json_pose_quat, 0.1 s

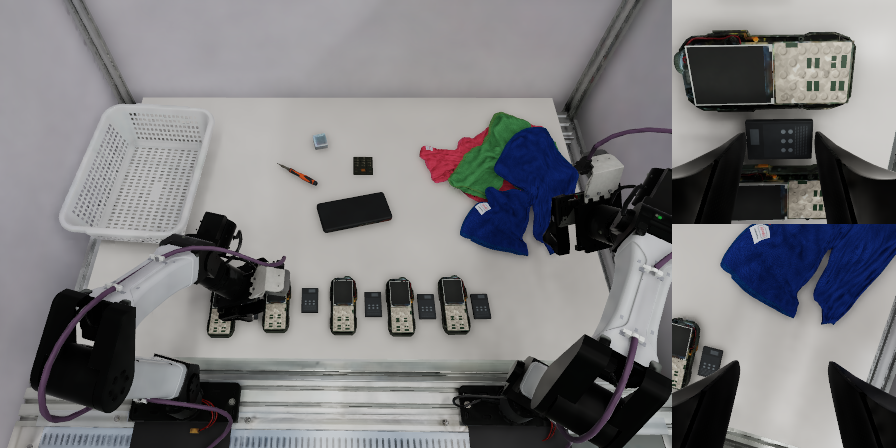R 272 -391 188, 66 20 -72, 27 -96 -2, 70. L 189 199 25, -1 -52 -86, -100 -1 2, 53. Camera -171 11 964, 50 2 -86, 1 -100 -1
{"right": {"position": [0.272, -0.391, 0.188], "rotation": [0.059, -0.919, -0.125, -0.369], "gripper": 0.070}, "left": {"position": [0.189, 0.199, 0.025], "rotation": [0.194, 0.687, -0.675, 0.185], "gripper": 0.053}}

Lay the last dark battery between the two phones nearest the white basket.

{"right": {"position": [0.272, -0.391, 0.189]}, "left": {"position": [0.188, 0.199, 0.023], "gripper": 0.042}}
